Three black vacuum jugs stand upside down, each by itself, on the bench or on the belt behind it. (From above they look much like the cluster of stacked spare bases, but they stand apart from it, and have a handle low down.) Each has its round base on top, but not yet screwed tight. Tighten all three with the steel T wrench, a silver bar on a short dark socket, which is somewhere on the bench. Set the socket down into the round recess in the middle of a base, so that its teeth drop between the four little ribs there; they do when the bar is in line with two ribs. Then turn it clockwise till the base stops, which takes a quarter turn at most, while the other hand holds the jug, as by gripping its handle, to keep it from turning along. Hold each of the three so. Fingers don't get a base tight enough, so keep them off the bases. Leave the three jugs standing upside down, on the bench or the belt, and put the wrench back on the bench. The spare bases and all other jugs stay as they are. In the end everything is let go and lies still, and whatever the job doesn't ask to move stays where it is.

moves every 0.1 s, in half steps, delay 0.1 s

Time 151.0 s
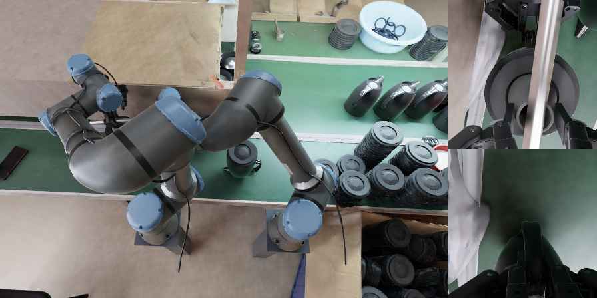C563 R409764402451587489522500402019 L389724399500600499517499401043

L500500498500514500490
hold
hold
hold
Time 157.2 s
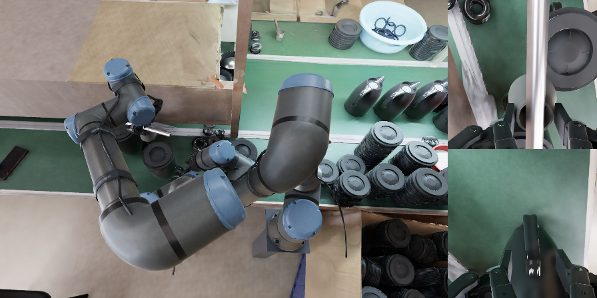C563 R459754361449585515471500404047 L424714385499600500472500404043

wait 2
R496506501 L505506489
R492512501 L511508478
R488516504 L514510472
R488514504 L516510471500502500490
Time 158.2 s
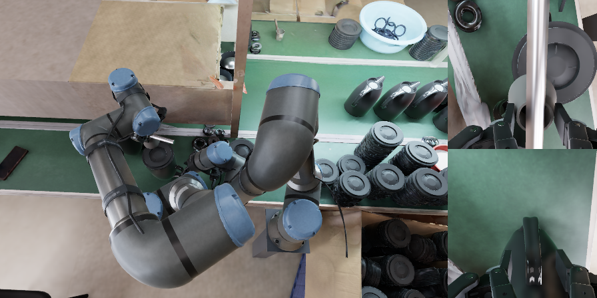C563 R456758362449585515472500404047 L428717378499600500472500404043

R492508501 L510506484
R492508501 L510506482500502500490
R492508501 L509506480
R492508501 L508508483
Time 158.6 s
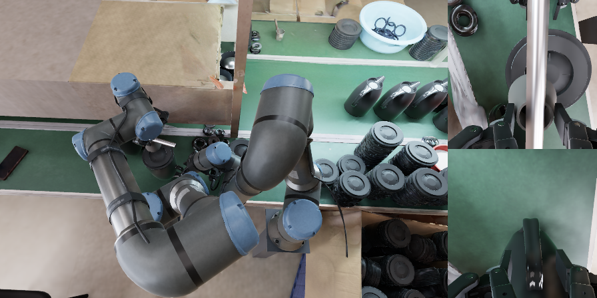C563 R456760362449585515472500404047 L429718375499600500471500404043

R492506501 L508508485
R492508501 L508506487
R492506501 L506504489
R494506501 L506504489
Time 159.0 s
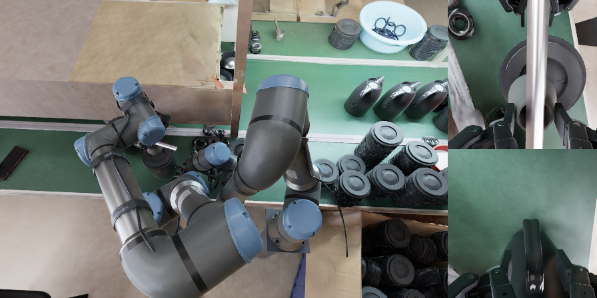C563 R455761362449585515472500404047 L431719373499600501471500404043

R494504501 L505506489
R496504501 L505504489
R494504501 L505504491
R496504501 L505504493
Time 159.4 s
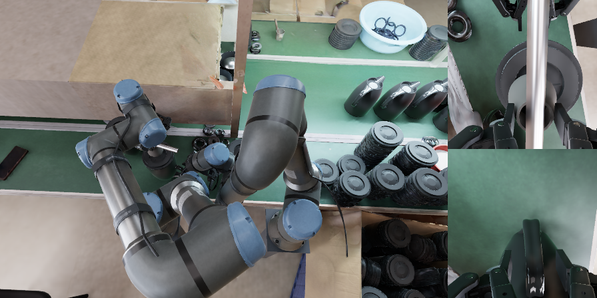C563 R454762362449585515472500404047 L431719371499600501471500404043

R496504501 L503504493498502500490
R496504501 L503504493
R496504501 L503502493
R496502501 L503502495
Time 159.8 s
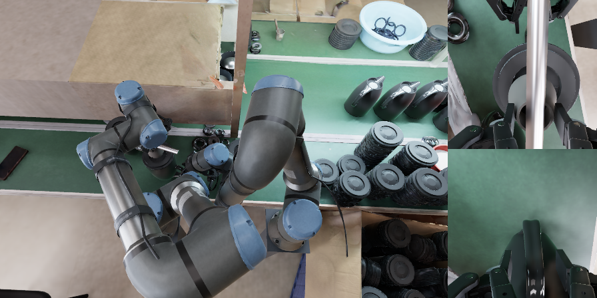C563 R454763362449585515472500404047 L432720370499600500470500405043

R496502501 L503502493
R496502501 L503504493
R496504501 L503504493
R496502501 L503504495
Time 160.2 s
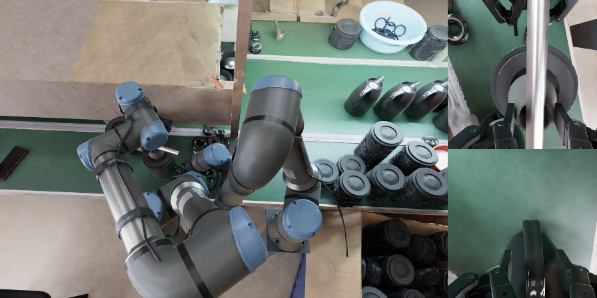C563 R453763362449585515472500404047 L433720369499600500470500405043

R496504501 L503502493
R496502501 L503502493
R498504500 L503502493
L503504495
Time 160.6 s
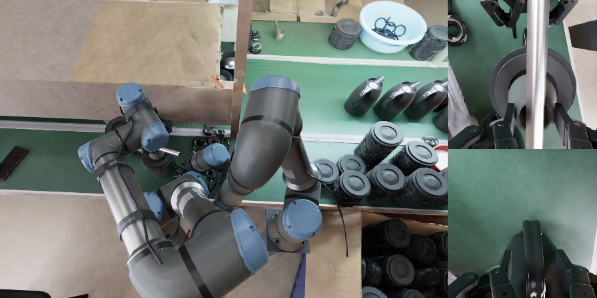C563 R453763363449585515472500404047 L433720368499600500470500405043

R498502500500500500460 L502502498
R498500500500500500460
R500500500500500500460
R500502500500500500472
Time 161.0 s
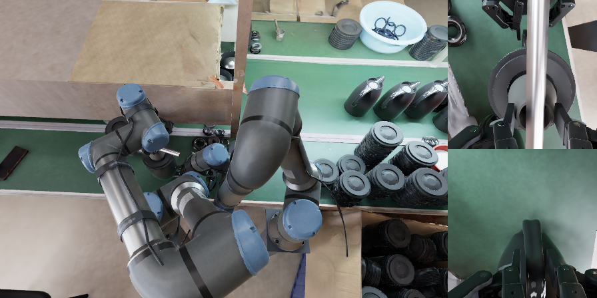C563 R453764363449585515472500404024 L433721368499600500470500405043

R500500500500500500481
R500500500500500500481
R500500500500500500481
hold
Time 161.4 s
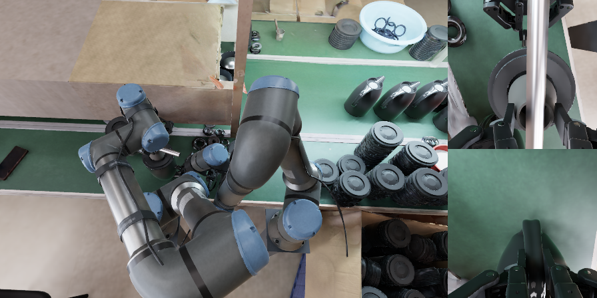C563 R453764363449585515472500404019 L433721368499600500470499405043

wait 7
L500504500
L498506498
L498506500
L498508498
L500506500
L500508498
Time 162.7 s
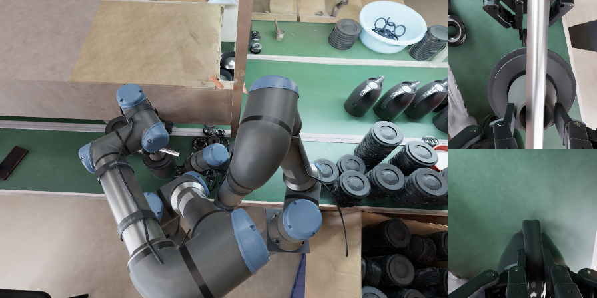C563 R453764363449585515472500404019 L433721368499600500470499405043

L500508500
L502508500
L502508500
L502508498
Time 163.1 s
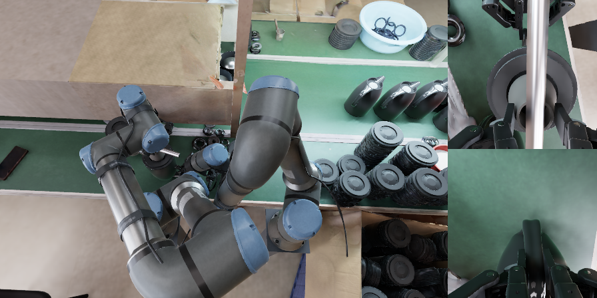C563 R453764363449585515472500404019 L433722368499600500470499405043

L500508498
L500508498
L500508500
L500508500
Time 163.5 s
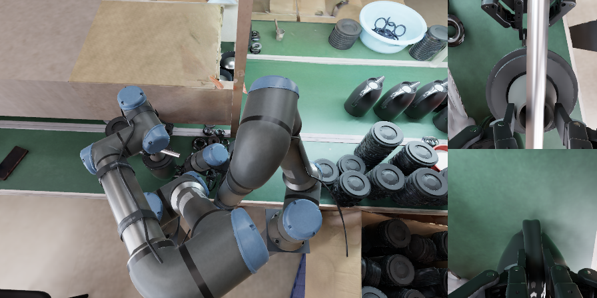C563 R453764363449585515472500404019 L433723368499600500470499405043

L500504500
hold
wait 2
L500502498500518500490
L500500500500534500490
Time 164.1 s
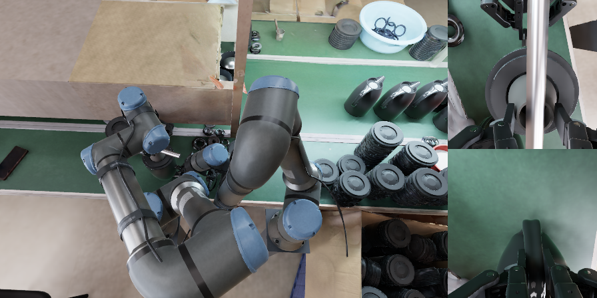C563 R453764363449585515472500404019 L433724368499600500469499405043

L500500500500546500490
L500500500500546500490
L500500500500546500490
L500500500500546498490
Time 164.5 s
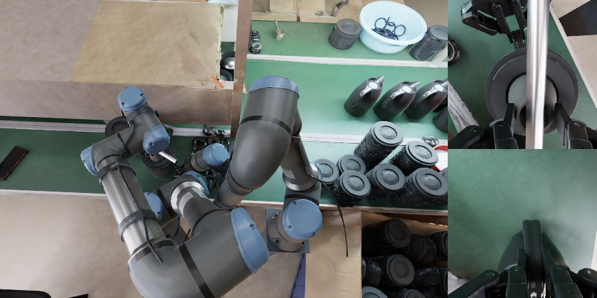C563 R453764363449585515472500404019 L433724368499600500445499417043

L502500500500544498490
L500500500500546500490
L500498502502546500490
L500498502502546500490
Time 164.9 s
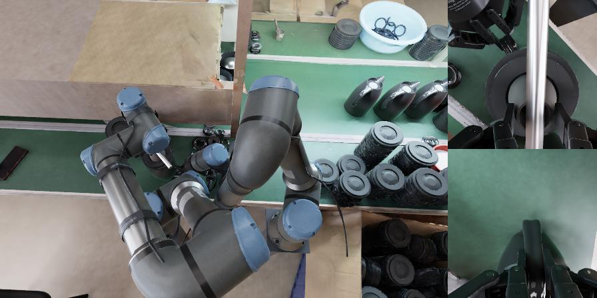C563 R453764363449585515472500404019 L433724368499600500423500436043

L500500502500546500490
L500500500500546500490
L500500500500546500490
L500500500500544500490
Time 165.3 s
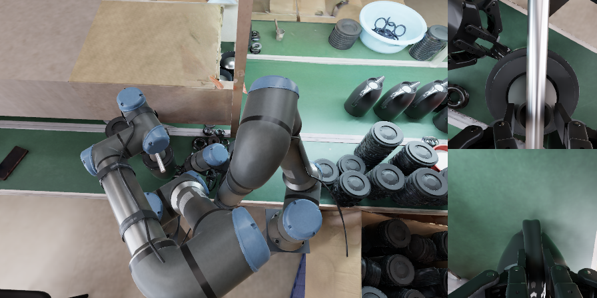C563 R453764363449585515472500404019 L433724368500600501408500461043

L502500500500546500490
L500500500500546500490
L500500502500546500490
L500500500500544500490
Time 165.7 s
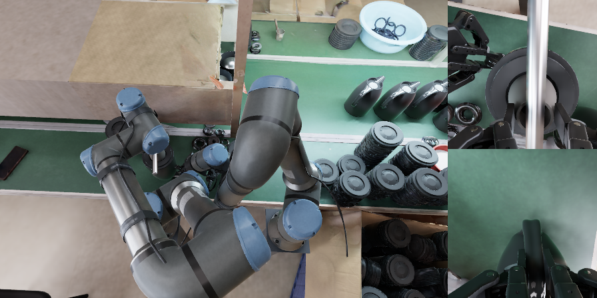C563 R453764363449585515472500404019 L433724368500600501401500489043

L500500500500546500490
L500500500500546500490
L502500502500546500490
L500500502500546500490
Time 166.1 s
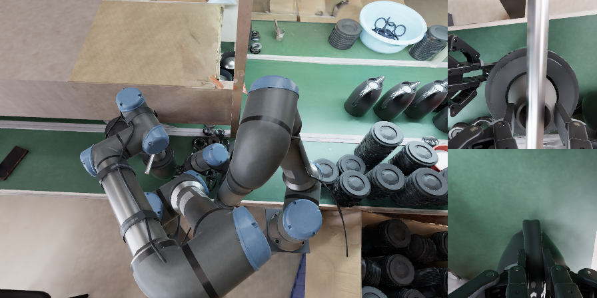C563 R453764363449585515472500404019 L433724368500600500402500517043

L500500502500546500490
L500500500500546500490
L500498500500528500490
L500498500500512500490
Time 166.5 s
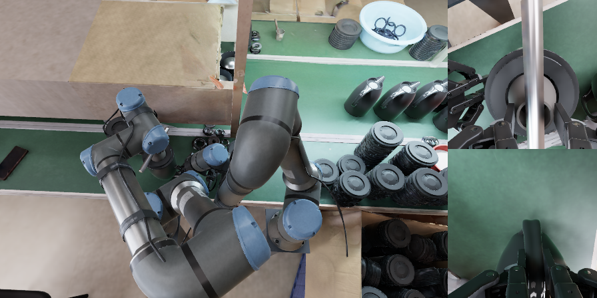C563 R453764363449585515472500404019 L433724368500600500410500544042

hold
hold
R502500500500500500528 L500496500500498500490
R502498500500500500528 L500494500500494500490
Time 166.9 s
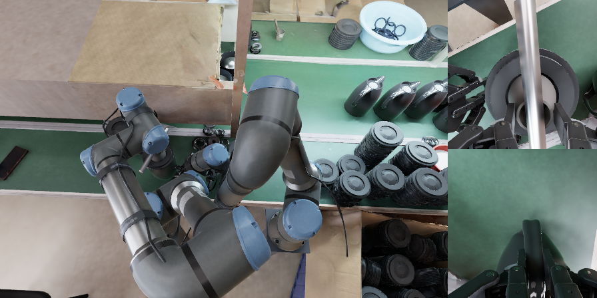C563 R453764363449585515472500404019 L433724368500600500411500546042

R508488497500500500528 L500486502
R510476497500500500518 L500480502
R514470496500500500505 L500476502
R514470496 L500478500
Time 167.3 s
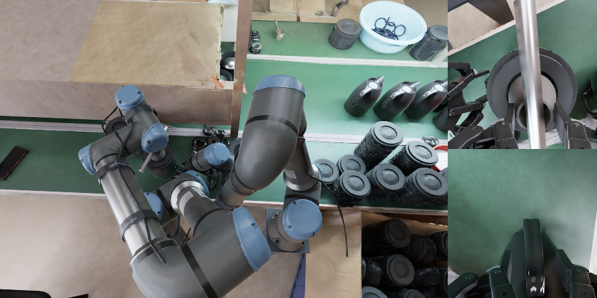C563 R454761362449585515472500404047 L433722368500600500410500544042

R515470494 L500478500
R513470494 L500478500
R513470494 L500476500
R514472496 L498478502
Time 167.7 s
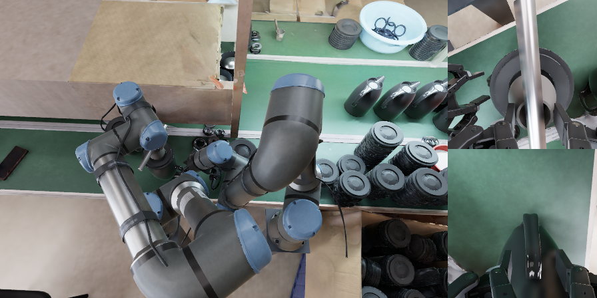C563 R456756362449585515472500404047 L433718368500600500410500544042

R510482497 L498486502
R504492497 L498494502
hold
hold
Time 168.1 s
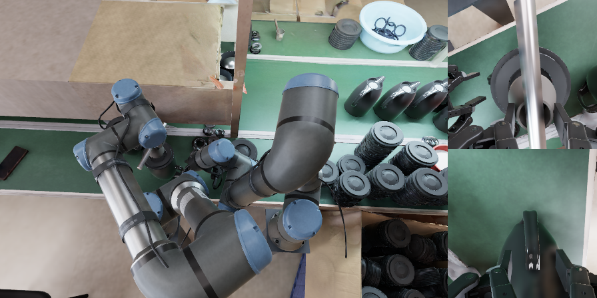C563 R458753361449585515472500404047 L433716368500600500410500544042

R499474504501496506500
R500402516504484526500
R512314531511472549500
R533252534521464564500
R552256525531466562500
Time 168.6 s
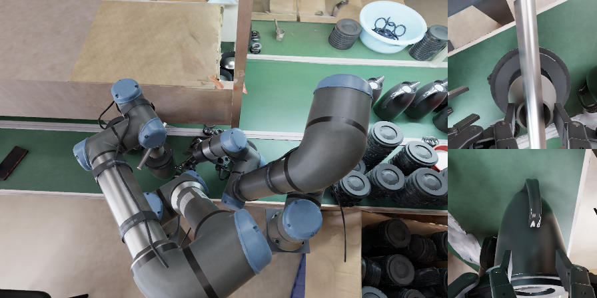C563 R459731364432573511483500401047 L433715368500600500410500544042

R550320511529476544500
R529414502515490522500
R508478499505498503500
hold
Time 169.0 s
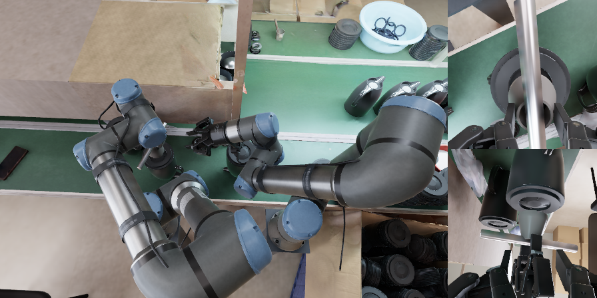C563 R466703367415552510495511401047 L433715368500600500410500544042

hold
hold
hold
R507504509
R533514534505504495500
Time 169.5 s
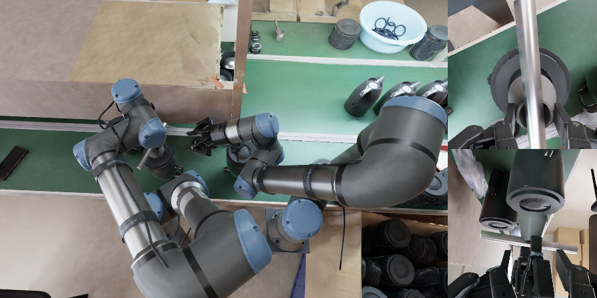C563 R466703367416553510495511401047 L433715368500600500410500544042

R570528569510508486500
R613540595515512480500
R649550608516514473500
R677554606518514471500
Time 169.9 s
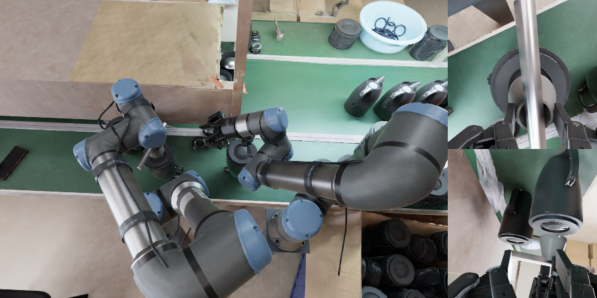C563 R480709379421559518491518402047 L433715368500600500410500544042

R697556591514514470500
R706554571510514472500
R703548548506512475500
R686542526505510479500
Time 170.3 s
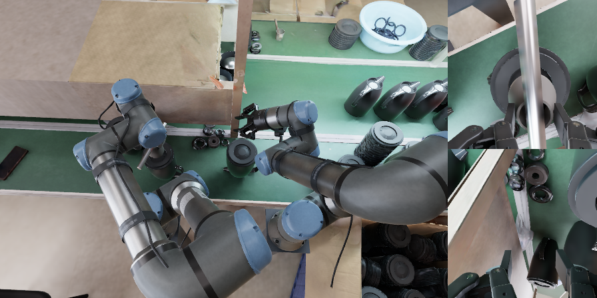C563 R516719395435570530487528405047 L433715368500600500410500544042

R659534508502508484500
R621526497500506488500
R576516493501504492500
R534506497
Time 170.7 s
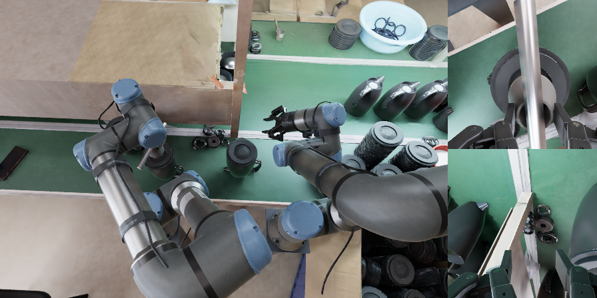C563 R542725396444576533486531406047 L433715368500600500410500544042

R508500501
hold
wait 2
R502524488494496501500
R502580455480486501500
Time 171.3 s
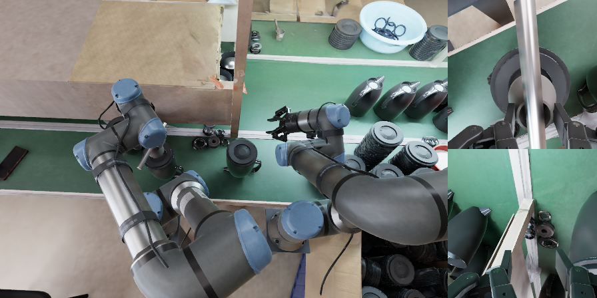C563 R545725396445576534486531406047 L433715368500600500410500544042

R503640409462474501500
R502666372452470507500
R501642366455472510500
R500594399469482510500
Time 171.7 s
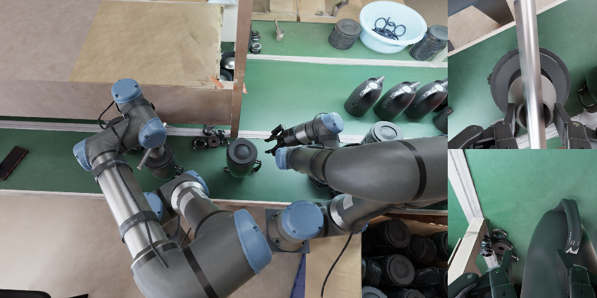C563 R545748380440580508500510400047 L433715368500600500410500544042

R499540450487492506500
R500512486
hold
hold
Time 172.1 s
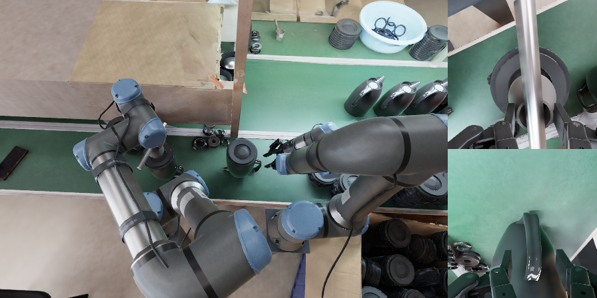C563 R545757371437578497505500400047 L433715368500600500410500544042

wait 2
L504498501
L514494510500504500490
L532488524500508500490
L550484537500512500490
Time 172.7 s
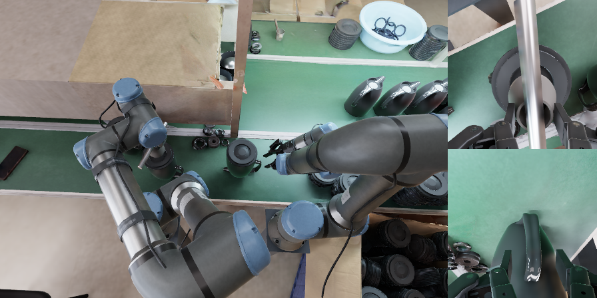C563 R545757371437578497505500400047 L435715369500600500411500545042

L569480547500514500490
L589478554500518500490
L611478557500520500490
L633480556500522498490
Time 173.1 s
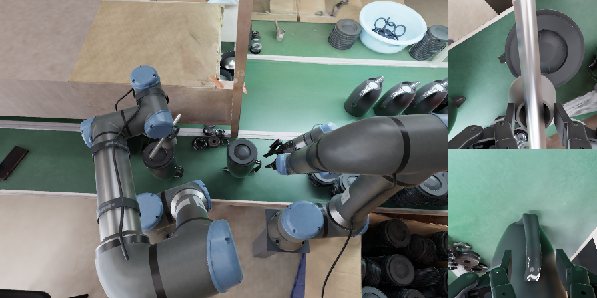C563 R545757371437578497505500400047 L448711378500600500416500554042

L654484547500524498490
L675488536500524500490
L689494519500524500490
L698500500500524500490
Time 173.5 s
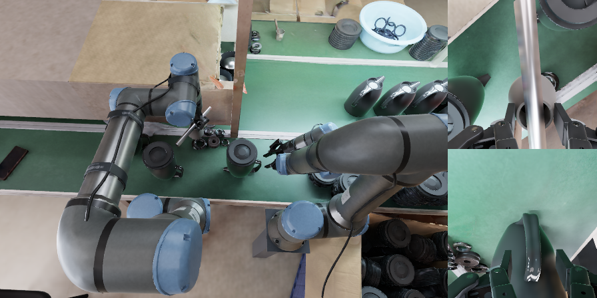C563 R545757371437578497505500400047 L476708386500600500425500566042

L699506480500524500490
L694510460500522500490
L678512448500518500490
L657514441500516500490
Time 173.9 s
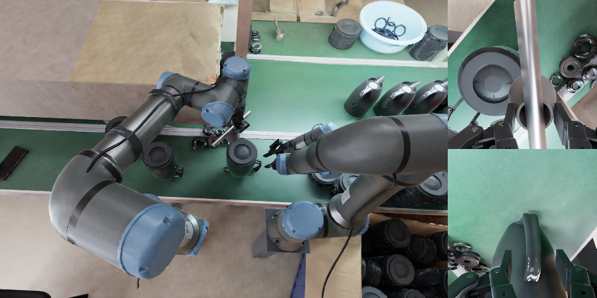C563 R545757371437578497505500400047 L512709382500600500435500576042

L631514441500514500490
L598512450500512500490
L560508465500506500490
L526504484
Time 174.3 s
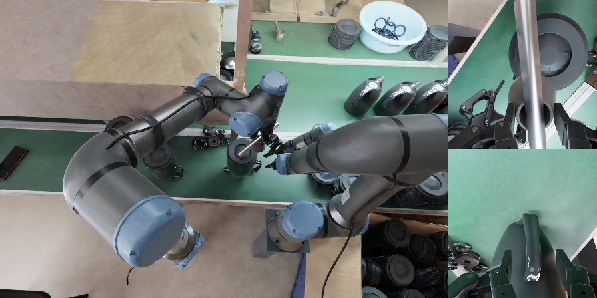C563 R545757371437578497505500400047 L534712372500600500442500581042

L505502495
hold
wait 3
R496504499 L490504499
R492510499 L478510499
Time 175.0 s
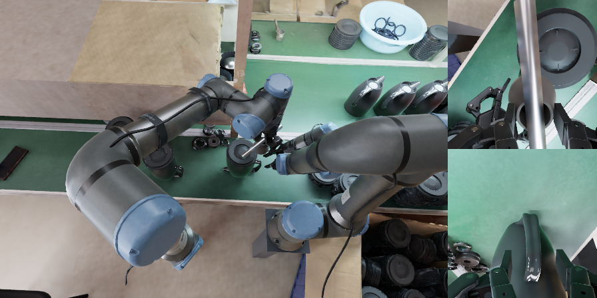C563 R545757371437578497505500400047 L536712371500600500442500581042

R488514498 L470514500
R488514498 L470514500
R488514498 L472512500
R490512497 L474510500500502500490
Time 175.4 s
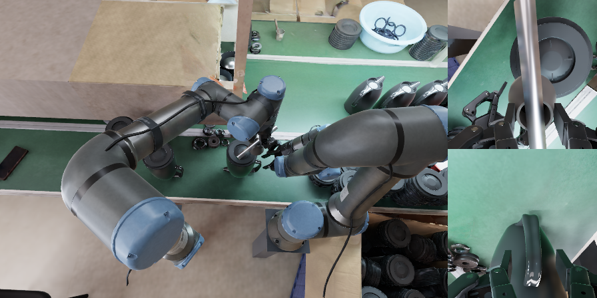C563 R543759370437577497505500400047 L531715371500600500442500581042

R490512499 L476510499
R494508499 L484506500
R494508499 L486506500
R494506499 L486506500
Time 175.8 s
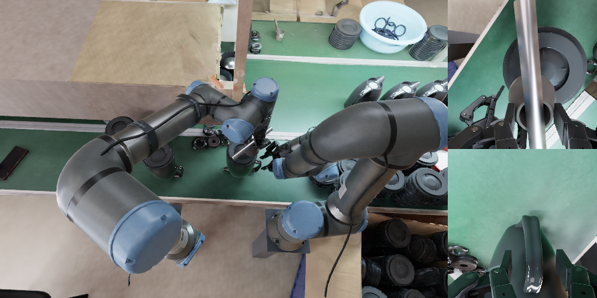C563 R542761370437577497505500400047 L527716372500600500442500582042

R492508499 L482508499
R494508501 L484506498
R494508499 L486506500
R496506499 L488506500
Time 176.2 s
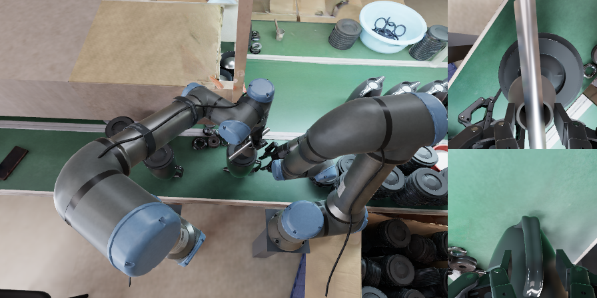C563 R541762370437577497505500400047 L524718371500600500442500582042

R496506499 L488504500
R496506501 L490504499
R496506501 L490504499
R496504499 L492504499
